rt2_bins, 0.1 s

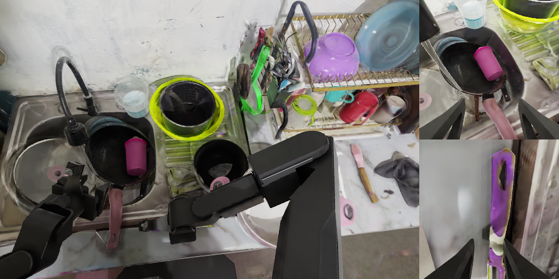R 237 -63 23, -2 4 -100, 100 -1 -2, 31. L 353 138 154, 69 -32 -65, -42 -91 -1, 60. Camera 119 -74 823, 43 -12 -89, -14 -99 7

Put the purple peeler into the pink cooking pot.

0 127 128 127 128 128 128 182 128 128 128 128 128 128 101
